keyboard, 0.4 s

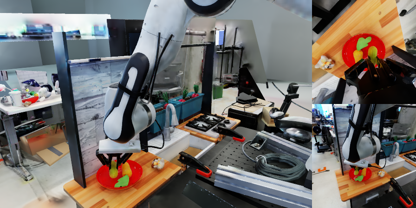R -166 478 687, -15 98 12, -96 -11 -26, 22. Camera 635, 0 30 95, 100 0 0

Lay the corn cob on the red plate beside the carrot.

> a2 f11 s2 x22
